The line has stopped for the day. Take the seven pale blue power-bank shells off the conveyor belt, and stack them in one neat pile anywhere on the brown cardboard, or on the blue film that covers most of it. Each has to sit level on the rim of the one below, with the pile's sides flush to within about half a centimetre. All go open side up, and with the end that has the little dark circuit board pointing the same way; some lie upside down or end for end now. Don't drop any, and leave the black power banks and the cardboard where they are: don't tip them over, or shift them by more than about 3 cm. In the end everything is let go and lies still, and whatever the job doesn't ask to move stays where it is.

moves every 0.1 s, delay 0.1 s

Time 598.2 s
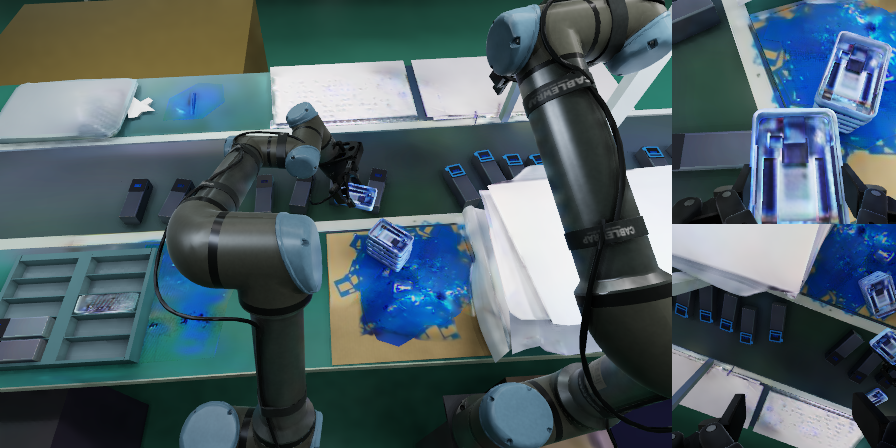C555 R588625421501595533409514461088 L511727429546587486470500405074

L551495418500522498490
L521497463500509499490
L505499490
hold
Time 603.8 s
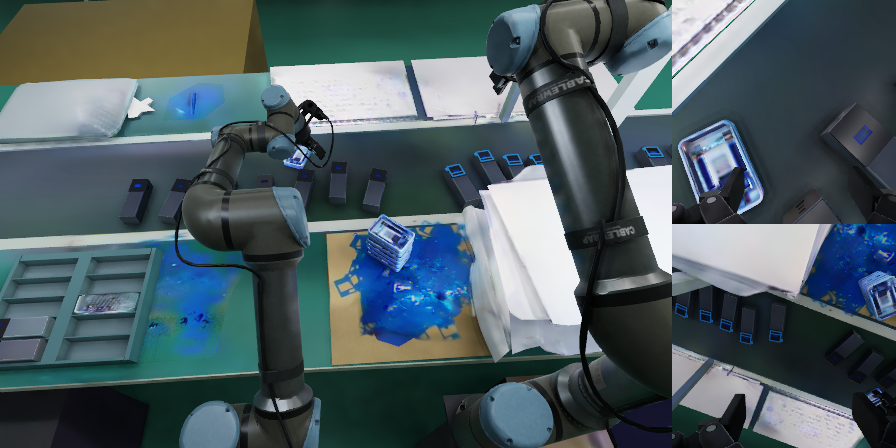C555 R588625421501595533409514461088 L474742495528592528571500430088

L458512533502481499500
L473508521501489499500
L488504509500495500500
L496502503
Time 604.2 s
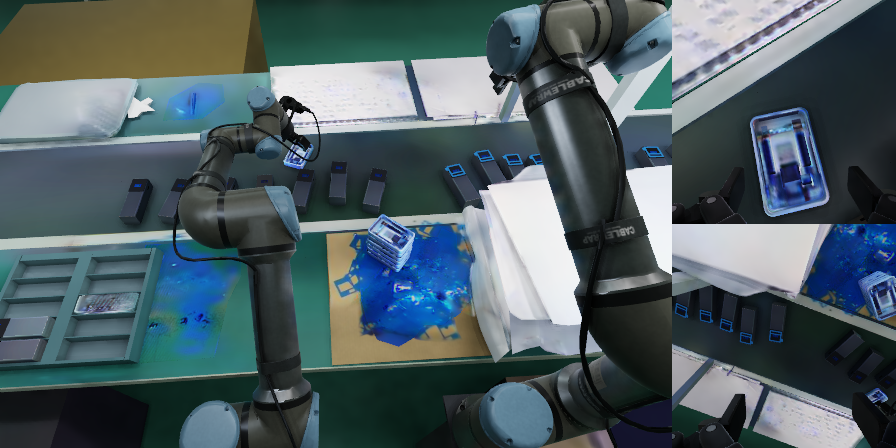C555 R588625421501595533409514461088 L460746506522591536585501447088

L500502500
hold
hold
hold
hold
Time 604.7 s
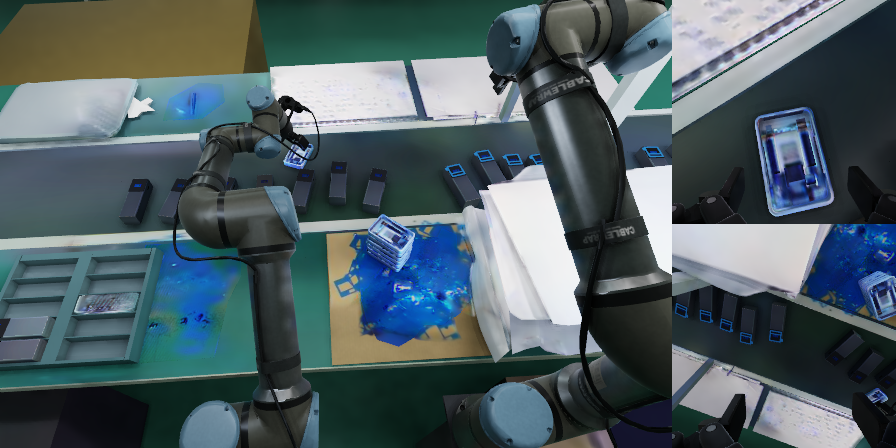C555 R588625421501595533409514461088 L459746506522591536585501447088

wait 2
L501510502500497500500
L504533508500489500500
L506554512500482500500
L506552510500483500500
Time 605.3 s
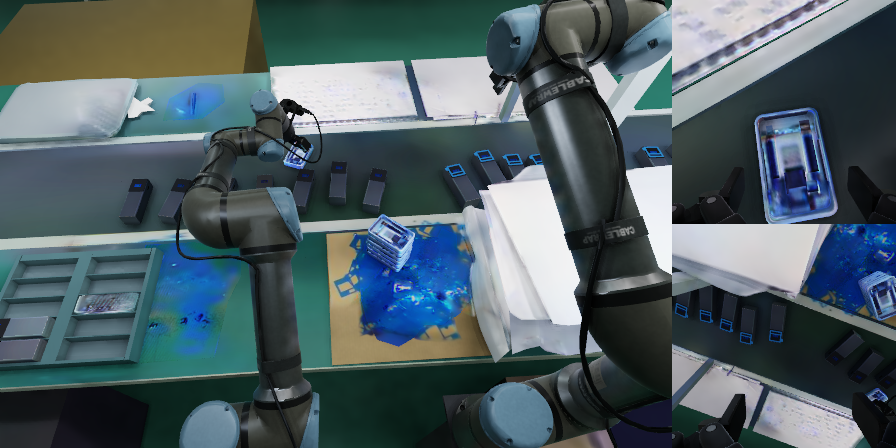C555 R588625421501595533409514461088 L460753508519591537589500454088

L503527505501491500500
L501507502
hold
hold
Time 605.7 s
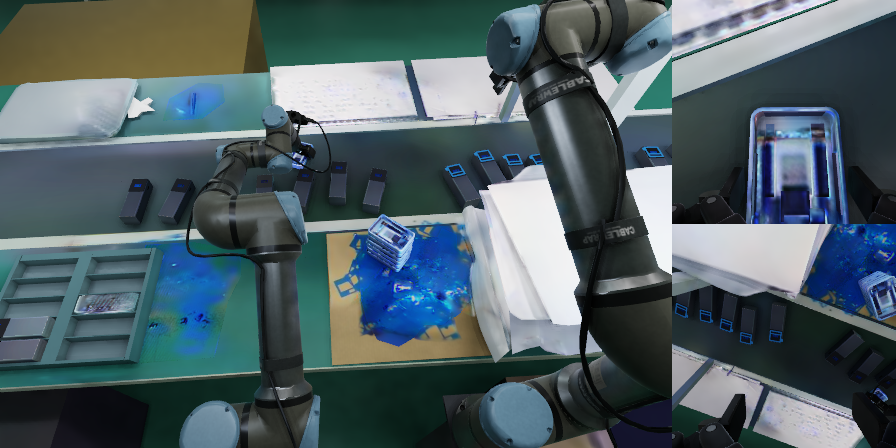C555 R588625421501595533409514461088 L461763510514591540593501464088

hold
L500499500500500500460
L500499500500500500460
L500499499500500500460
